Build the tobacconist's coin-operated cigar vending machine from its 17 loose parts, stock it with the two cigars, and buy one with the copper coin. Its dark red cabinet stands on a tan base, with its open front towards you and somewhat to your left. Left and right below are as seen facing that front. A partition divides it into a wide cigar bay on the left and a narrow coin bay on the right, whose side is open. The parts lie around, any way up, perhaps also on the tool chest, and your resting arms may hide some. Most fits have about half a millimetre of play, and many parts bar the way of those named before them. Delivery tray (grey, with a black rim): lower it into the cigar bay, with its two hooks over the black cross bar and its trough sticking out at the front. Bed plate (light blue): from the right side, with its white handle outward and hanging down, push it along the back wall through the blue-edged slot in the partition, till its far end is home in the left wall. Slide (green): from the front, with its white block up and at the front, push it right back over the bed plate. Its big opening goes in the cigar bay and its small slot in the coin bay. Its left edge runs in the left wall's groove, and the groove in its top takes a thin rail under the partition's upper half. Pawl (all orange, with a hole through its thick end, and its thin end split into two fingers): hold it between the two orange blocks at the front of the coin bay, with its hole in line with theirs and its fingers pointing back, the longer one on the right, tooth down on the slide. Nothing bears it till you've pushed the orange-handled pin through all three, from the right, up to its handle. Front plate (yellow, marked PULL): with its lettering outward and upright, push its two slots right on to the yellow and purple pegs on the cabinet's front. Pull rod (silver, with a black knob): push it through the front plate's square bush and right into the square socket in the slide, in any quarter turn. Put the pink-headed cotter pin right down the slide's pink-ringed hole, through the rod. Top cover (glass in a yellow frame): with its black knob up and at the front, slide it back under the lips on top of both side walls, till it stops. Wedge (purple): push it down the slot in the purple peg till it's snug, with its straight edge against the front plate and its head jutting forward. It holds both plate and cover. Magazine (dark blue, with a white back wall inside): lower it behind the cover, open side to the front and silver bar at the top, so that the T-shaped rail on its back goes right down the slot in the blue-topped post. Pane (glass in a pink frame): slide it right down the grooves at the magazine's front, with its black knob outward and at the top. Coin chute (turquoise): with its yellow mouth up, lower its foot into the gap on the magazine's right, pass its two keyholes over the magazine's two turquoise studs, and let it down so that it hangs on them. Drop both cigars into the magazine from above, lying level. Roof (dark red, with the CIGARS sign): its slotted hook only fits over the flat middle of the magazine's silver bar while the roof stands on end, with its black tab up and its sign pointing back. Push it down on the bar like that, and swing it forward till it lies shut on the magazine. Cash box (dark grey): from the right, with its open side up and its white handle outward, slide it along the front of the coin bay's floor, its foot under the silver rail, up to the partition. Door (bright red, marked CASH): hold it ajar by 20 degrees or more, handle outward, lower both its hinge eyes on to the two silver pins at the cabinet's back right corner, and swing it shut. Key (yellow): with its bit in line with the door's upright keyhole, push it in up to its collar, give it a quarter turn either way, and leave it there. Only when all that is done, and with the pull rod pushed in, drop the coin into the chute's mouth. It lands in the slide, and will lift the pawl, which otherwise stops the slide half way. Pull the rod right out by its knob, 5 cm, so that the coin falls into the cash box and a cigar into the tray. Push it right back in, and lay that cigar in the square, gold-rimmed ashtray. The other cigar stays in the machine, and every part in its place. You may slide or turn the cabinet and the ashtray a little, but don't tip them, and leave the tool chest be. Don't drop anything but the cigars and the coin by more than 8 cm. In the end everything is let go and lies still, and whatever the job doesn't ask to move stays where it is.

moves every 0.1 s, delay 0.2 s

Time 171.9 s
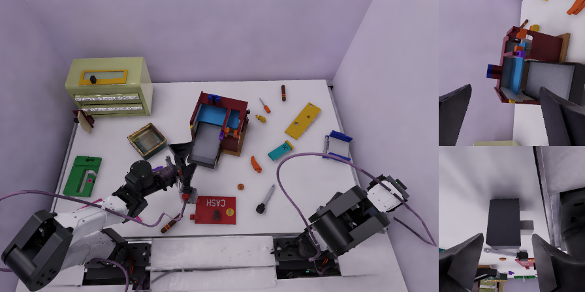C560 R602728315484599504472500404062 L492691354587510548506595469086

hold
hold
hold
R500500500500500500460
R500500500500500500460
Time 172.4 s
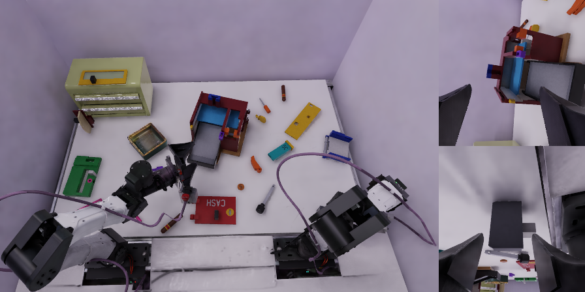C560 R603729316485599504472500404062 L492691354587510548506595469086

R500500500500500500460
R499500500500500500464
R499500500500500500464
R499500500500500500464
hold
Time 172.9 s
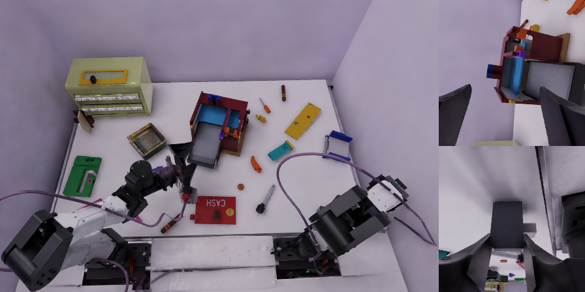C560 R603729316485599504472500404037 L492691354587510548506595469086

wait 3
R498495499500500501490 L502500501494499496490
R496491498499500502490 L504501501488498493490
R495487497 L507501501482497489493
R495483497 L509499502478496487500
R498479500500500501490 L511496503477496486500
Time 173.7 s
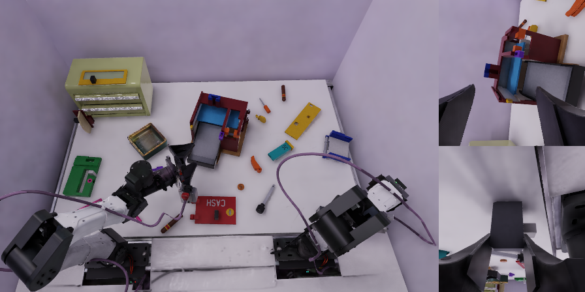C560 R601728315484599503472498404037 L492692354587511549510592462076

R501477503501500501490 L512493505476495485500
R501477507503500500490 L511495505475495484500
R499477510505499500490 L512498503474495484500
R492478515508498502490 L511499503473495484500
R488478519510497503490 L512497503473494484500
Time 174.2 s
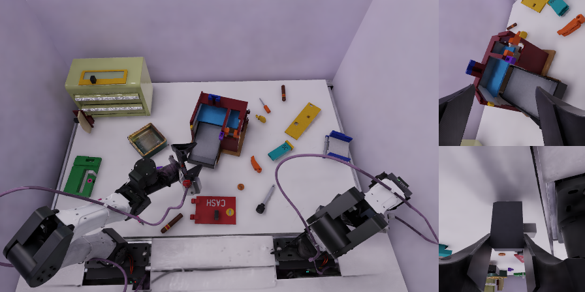C560 R600724315483598503472498404037 L495692355586510550526576441076

R481479527513495504490 L512495503473494483500
R476478533515494505490 L512496503473494483500
R471477538518492506490 L512497502474495484500
R468477540519491507490 L511497503475495485500
R473479535517493506490 L510496502480496488500
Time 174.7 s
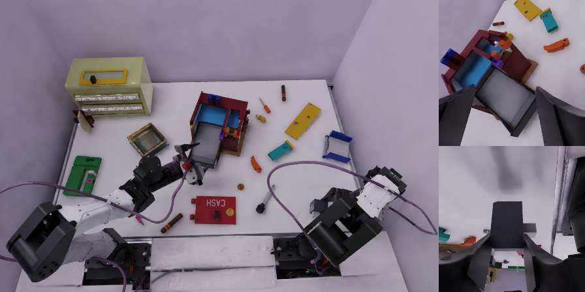C560 R594719322479597511481507402037 L499692355585510552541550424076

R472479536518493507490 L510496502481496488500
R471479537519493507490 L510496502481496488500
R471480536518492507490 L510496502482496489500
R467480536519491507490 L510495502481496488500
R465479535519490508490 L511494502481496488500
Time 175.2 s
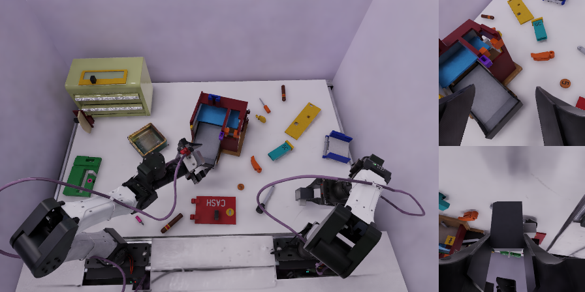C560 R582715331471593522494521402037 L501692356584512554550525417076

R469481532517492508490 L510495502483496489500
R467480531517491509490 L511496502481496488500
R465479532517491509490 L512496502480495487500
R471481527515492508490 L510495502483496489500
R469479529517492509490 L511494502483496489500
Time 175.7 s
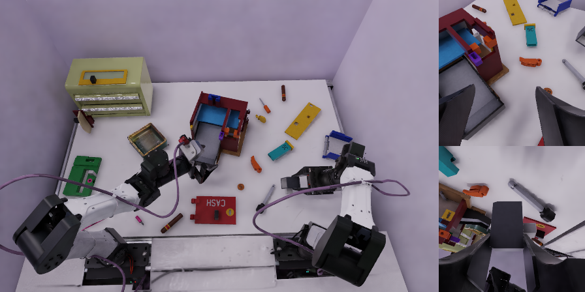C560 R571711339463588529505534406037 L503692356583513555555504417076

R468477531518492510490 L511494502482495488500
R472478528517493509490 L510494503484496490500
R466476528518491510490 L511495503484496489500
R466474529519491510490 L511495503483496489500
R466475528518490510490 L510495504485496490500
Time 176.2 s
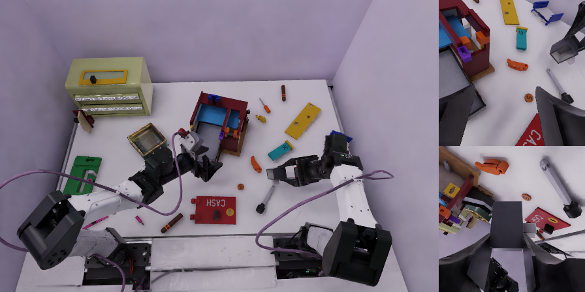C560 R559707347454580537514548413037 L506693356581515556558478422076

R461473527518488511490 L511494504484496489500
R460473527518488511490 L512494503482495488500
R462474524516488511490 L511495503484496489500
R461473524517488511490 L513495503482495488500
R462473523516488511490 L513495504481495488500
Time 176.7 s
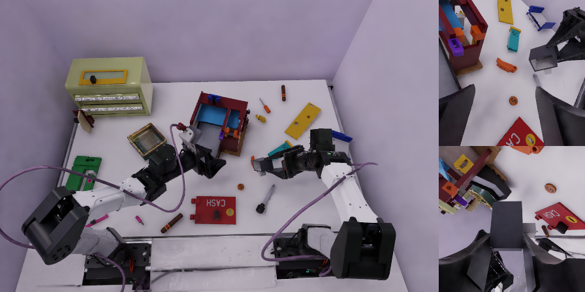C560 R546703353443572540522560423037 L509693356580517557558457431076

R469474521515491510490 L511494504484496490500
R471473520515491510490 L508494503490497493500
R474471521515492509490 L505494502495498496500
R477473519513493508490 L504494503498499497500
R478473518513493508490 L504494503
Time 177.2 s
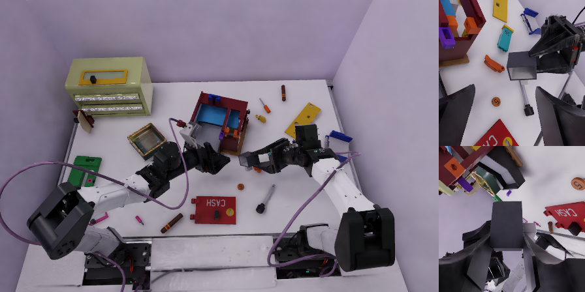C560 R536701357435565540524568430037 L511694357580519558556441442076

R481470519514494508490 L504494503
R482468519514494508490 L503494502
R483468518514494508490 L502495501
R484470516512494507490 L501498500
R484473514511494507490
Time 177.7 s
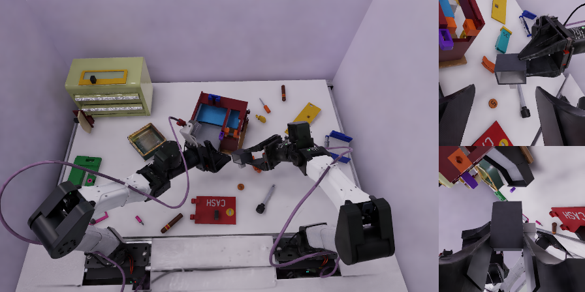C560 R531701359432562539525570434037 L512693357580518558555439443076

R483475513510494507490
R484476512510494507490
R487475512510494506490
R490474512510495506490
R492474511509496506490
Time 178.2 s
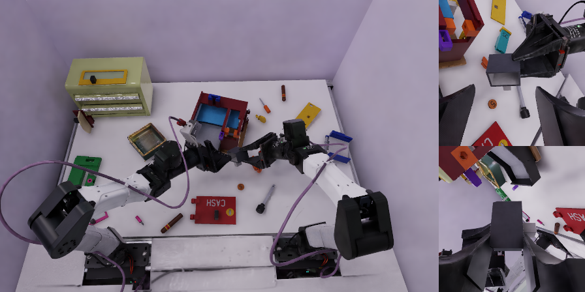C560 R528701360429560538526572436037 L512693357580518558555439443076

R492474510509496506490
R492475510509496506490
R492475510509496505490
R493477509509496505490
R496485506506497503490
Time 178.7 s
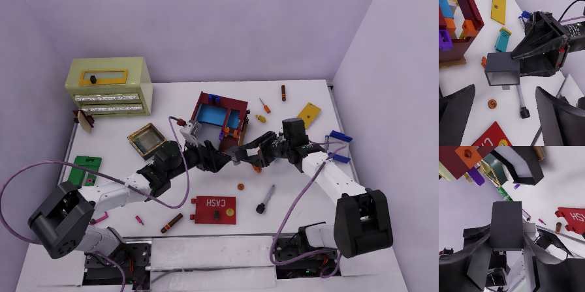C560 R527698362428557539526574438038 L512693357580518558555439443076

R498494502503498502490
hold
R501502499
R502502499
R502503499
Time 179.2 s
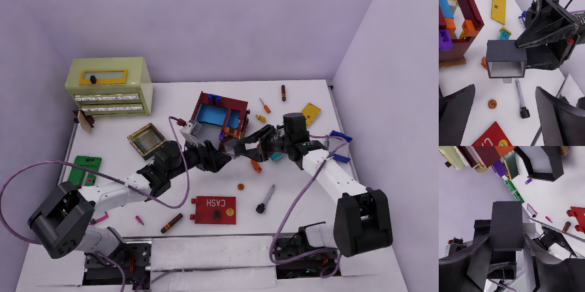C560 R525694363424552540524579443038 L512693357580518558555439443076

R502503499
R502502500
R501502499
R501502499
R501502499
R501502499
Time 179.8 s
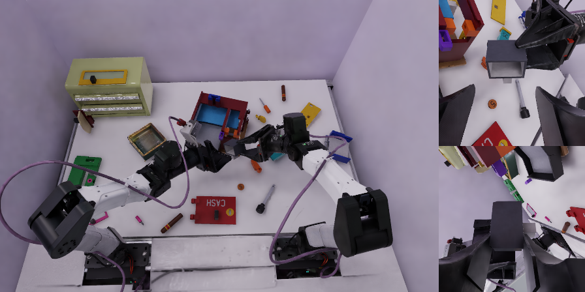C560 R525694363424552540525579444038 L512693357580518558555439443076

R501502499 L503499505502502498500
R500502499 L506499509504505496500
R501502499 L508499512506508493500
R501502499 L510497513507511492500
R501502499 L509494512507509493500
R501502499 L510490509507507494500
R501502499 L510489505506505495500
